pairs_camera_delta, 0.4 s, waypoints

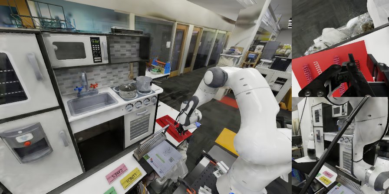R 338 348 1091, 2 89 46, -95 15 -26, 27. Camera 907, 6 -87 -48

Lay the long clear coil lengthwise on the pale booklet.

position x=+6 y=-74 z=+147 rotation rx=+1.1 ry=-15.7 rz=-5.0 grip=+1
